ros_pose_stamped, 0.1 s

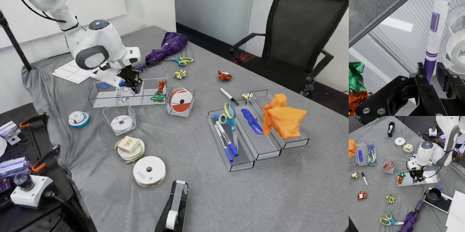R 584 43 21, 28 8 -96, -28 96 0, 23. Camera 259 -752 602, 41 62 -67, 80 -59 -6
pose: {position: {x: 0.5842, y: 0.0432, z: 0.0212}, orientation: {x: -0.138, y: 0.979, z: 0.021, w: 0.146}}
gripper: {position: 0.0226}

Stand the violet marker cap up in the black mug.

pose: {position: {x: 0.5841, y: 0.0418, z: 0.0230}, orientation: {x: -0.137, y: 0.980, z: 0.020, w: 0.145}}
gripper: {position: 0.0229}
